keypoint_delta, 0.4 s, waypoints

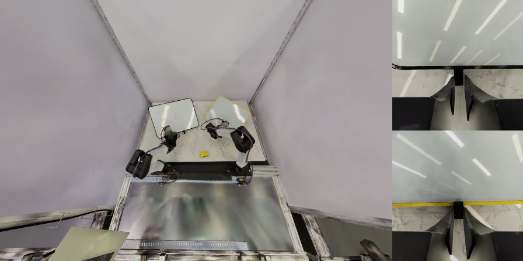R 223 924 506, 60 57 56, 71 -8 -70, 13. L -264 906 452, -37 52 77, 91 5 41, 13. Camera 949, -2 86 50, 100 2 0

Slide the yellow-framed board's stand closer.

R492497532518491490497495507 L499505496522505501544507517
